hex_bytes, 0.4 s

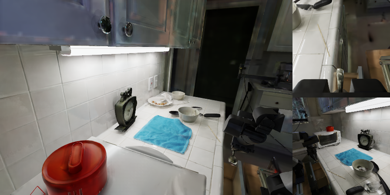R 409 428 520, 24 65 72, 90 13 -42, 7. Camera 679, 1 34 94, 100 -3 0

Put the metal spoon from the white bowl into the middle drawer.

4407F0870A937937B8FFF
